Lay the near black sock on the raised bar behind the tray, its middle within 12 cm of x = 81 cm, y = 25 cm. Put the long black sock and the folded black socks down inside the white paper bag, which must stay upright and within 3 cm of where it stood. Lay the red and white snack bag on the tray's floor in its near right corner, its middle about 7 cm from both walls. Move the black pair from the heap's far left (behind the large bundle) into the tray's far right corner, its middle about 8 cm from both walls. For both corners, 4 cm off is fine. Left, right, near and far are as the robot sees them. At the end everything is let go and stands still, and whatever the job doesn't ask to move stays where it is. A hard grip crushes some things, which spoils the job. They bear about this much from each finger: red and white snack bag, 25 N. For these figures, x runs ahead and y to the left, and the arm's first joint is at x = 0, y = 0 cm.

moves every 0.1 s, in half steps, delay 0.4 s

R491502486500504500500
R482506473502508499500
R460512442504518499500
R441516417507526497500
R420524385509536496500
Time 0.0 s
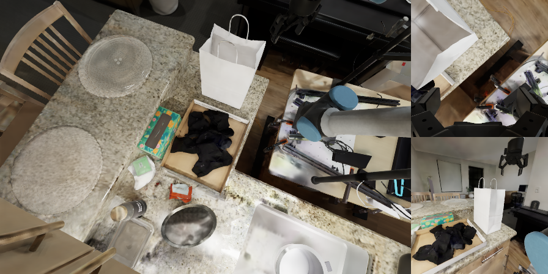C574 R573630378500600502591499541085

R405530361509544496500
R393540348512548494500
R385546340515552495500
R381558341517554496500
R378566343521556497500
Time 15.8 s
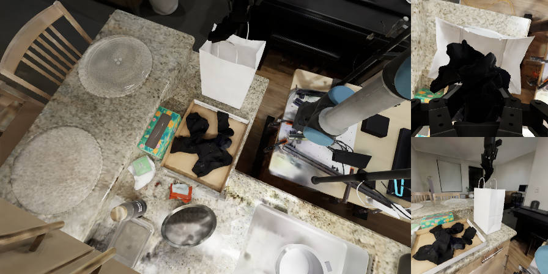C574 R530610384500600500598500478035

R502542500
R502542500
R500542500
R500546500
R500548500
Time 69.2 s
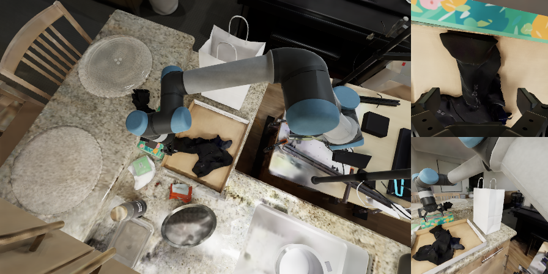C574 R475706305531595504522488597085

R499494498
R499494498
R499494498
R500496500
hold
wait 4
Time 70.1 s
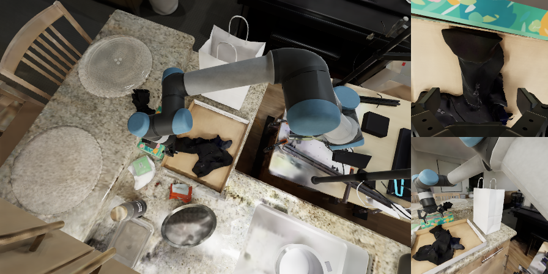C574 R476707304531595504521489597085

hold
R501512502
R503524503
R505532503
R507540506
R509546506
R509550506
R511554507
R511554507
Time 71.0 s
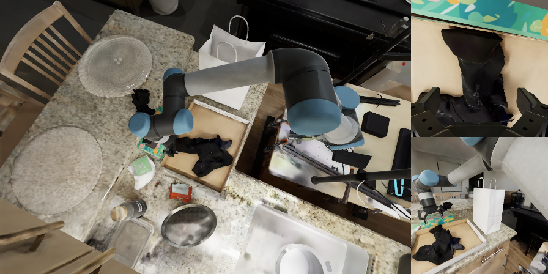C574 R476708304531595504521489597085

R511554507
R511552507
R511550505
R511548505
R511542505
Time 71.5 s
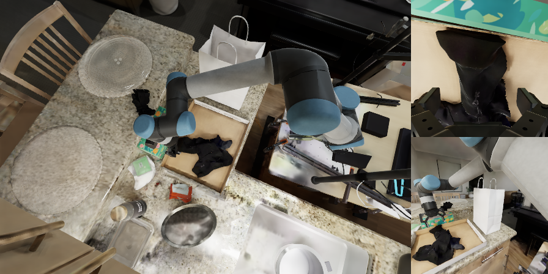C574 R477714305530595504521489597085

R509540504
R509536504
R509534504
R509534504
R509532504
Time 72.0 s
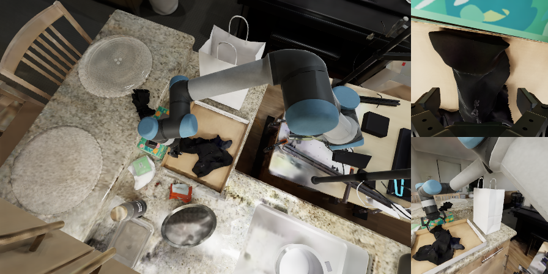C574 R479719305530595504521489597085

R507530504
R507528504
R507526504
R505526503
R505524503
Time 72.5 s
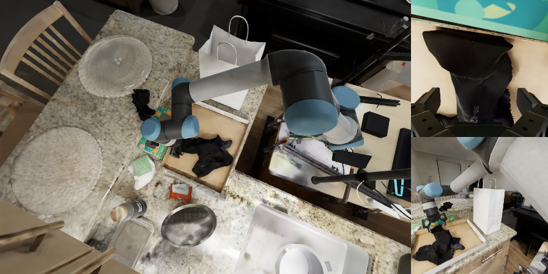C574 R480723305530595504521489597085

R505522503
R505522503
R505520503
R505520503
R505520503
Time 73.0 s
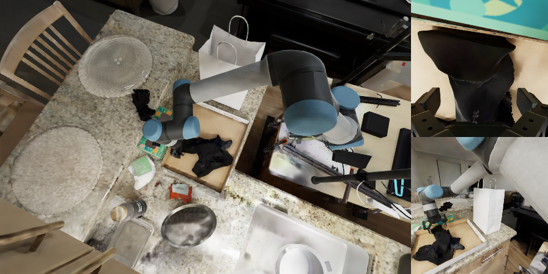C574 R481725305530595504521489597085

R505520503
R503520503
R503518503
R503518503
R505518503
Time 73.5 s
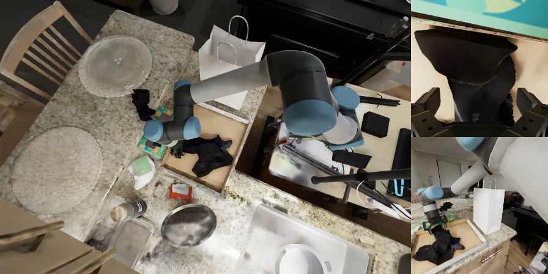C574 R481727305530595504521489597085

R505520503
R505518503
R503516503500498500460
R503514503500498500460
R501514502500500498460
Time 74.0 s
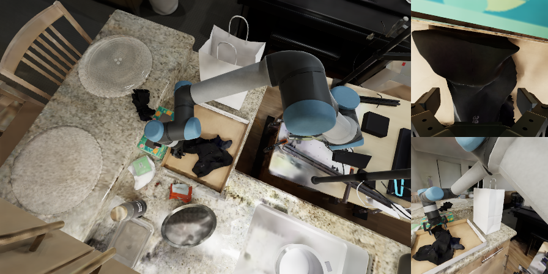C574 R481728305530595504521489597085

R501510502
R501508502500500498460
R502504500500500498460
R502504500500500498460
R502504500500500498460
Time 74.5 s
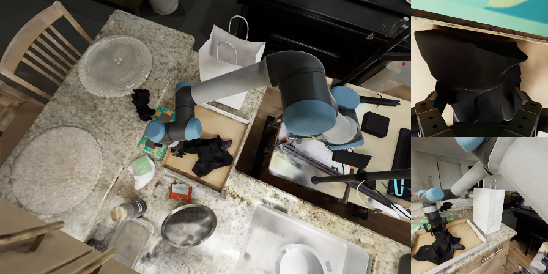C574 R482729305530595504520490597067

R502504500
R502504500
R502504500
R502504500
R502504500
R502504500
R502504500
R502504500
R502504500
R502504500
R502504500
R502504500
R502504500
R502504500
R502504500
R502504500
R502504500
R502488500
R502472500
R502438500
R502406500
R500378502500500500460
R500358502500500502460
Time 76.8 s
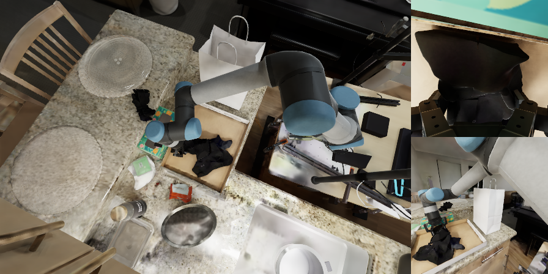C574 R482729305530595504520489597064

R504352517500494502460
R511350531500486502460
R529376570500468502460
R546402605500452502473
R560444633500440502487
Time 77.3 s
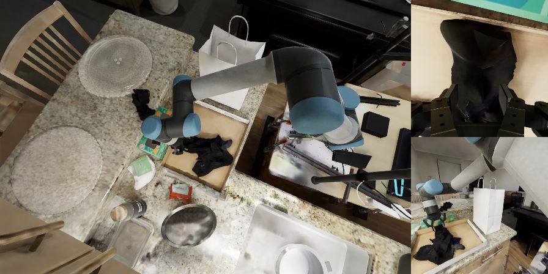C574 R483717306532595504520489597044

R570478652500432502493
R565510638500438502500
R558532620501446502500
R545550590501458502500
R534562567501470502500
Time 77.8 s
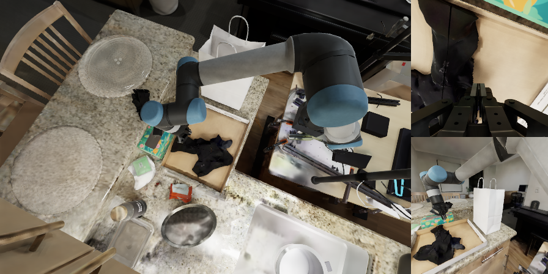C574 R487702317530595509502489599001

R522570546500480500499
R514574530500486500499
R508578518500492500499
R504584509
R501578504
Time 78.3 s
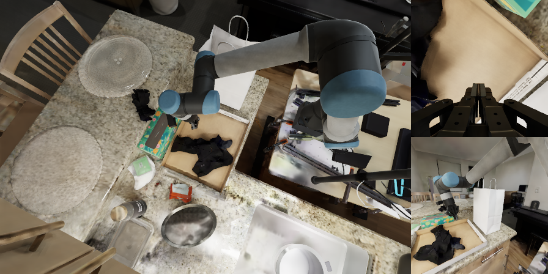C574 R495708334526595517476489597001

R500570502
R500550502500500500540
R500532500500500500540
R500518500500500500540
R500508500500500500540
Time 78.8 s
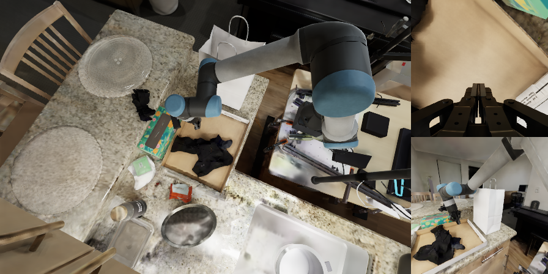C574 R497720337526595518472489595001

R500502500500500500540
R500500500500500500540
R500500500500500500540
R500500500500500500540
R500500500500500500530
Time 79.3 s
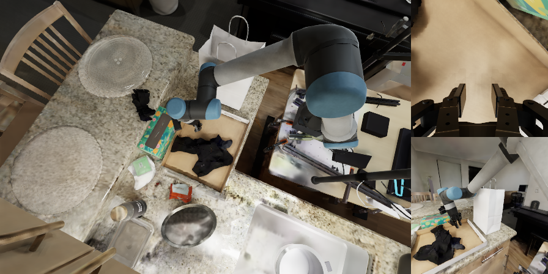C574 R497725337525595518472489595035

R500498500500500500516
hold
hold
hold
hold
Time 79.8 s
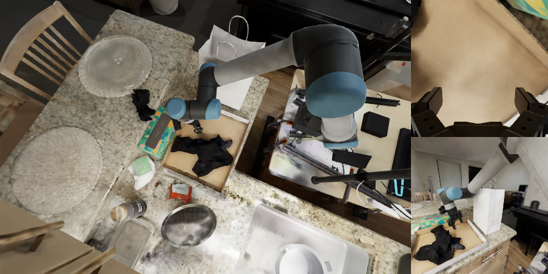C574 R497725337525595518472489595081

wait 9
R495484497
R491468494
R481438485
R472410477500502502500
R459400454497514503500
R448396431494526507500
R439420400490546508500
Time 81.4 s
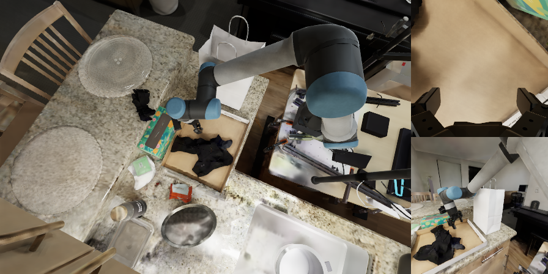C574 R497724337526595518472489595085

R434446378487562511500
R433474365485570511500
R433496362483574512500
R443506380486564509500
R455512399488554507500
